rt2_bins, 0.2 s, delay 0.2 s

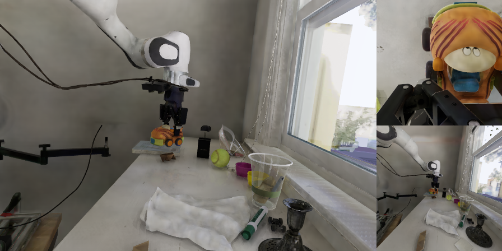R 500 238 93, -1 0 -100, -38 92 0, 66. Camera 317 -586 240, 28 95 -14, 96 -27 8

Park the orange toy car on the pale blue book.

0 125 150 125 128 128 128 179
